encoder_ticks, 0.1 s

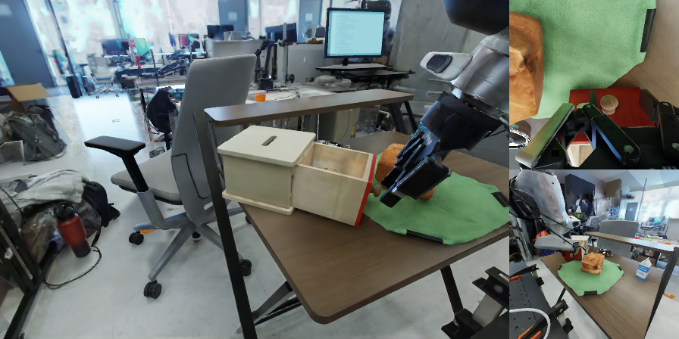R joints -29 38 44 -140 46 194 -87, 514 124 56, 30 28 -91, -67 74 0, 58. Camera 265 454 281, 84 -31 -46, -36 -93 -2
1712,2477,2554,458,2576,4257,1063,58

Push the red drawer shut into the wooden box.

1721,2507,2544,490,2566,4262,1060,57
